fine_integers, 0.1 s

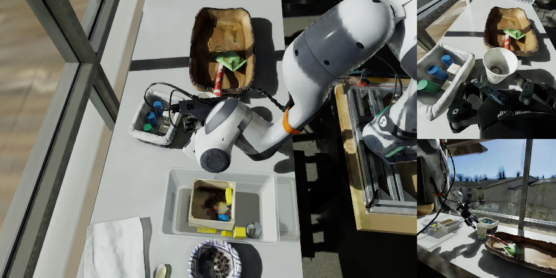R 607 -23 89, 13 -75 -64, -98 -17 0, 88. Camera 560 485 904, 3 -46 -89, -100 -7 0
60715,-2292,8917,18705,-15664,8662,8789

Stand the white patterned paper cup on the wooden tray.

60708,-2425,8770,18661,-15647,8688,8834
